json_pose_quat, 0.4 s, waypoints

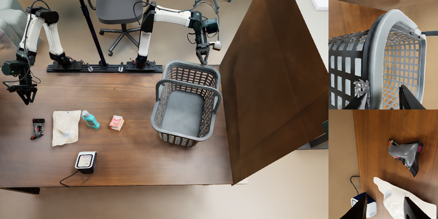R 345 -343 162, 78 2 -62, -62 -1 -78, 37. L 175 623 293, 87 15 -47, 49 -9 87, 32. Camera 919 392 1192, -45 1 -89, 0 100 1
{"right": {"position": [0.345, -0.343, 0.162], "rotation": [0.311, -0.644, 0.630, -0.302], "gripper": 0.037}, "left": {"position": [0.175, 0.623, 0.293], "rotation": [0.296, 0.607, 0.606, 0.421], "gripper": 0.032}}

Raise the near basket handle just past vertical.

{"right": {"rotation": [0.310, -0.644, 0.630, -0.303], "gripper": 0.038}, "left": {"position": [0.178, 0.619, 0.309], "rotation": [0.333, 0.588, 0.589, 0.443], "gripper": 0.031}}
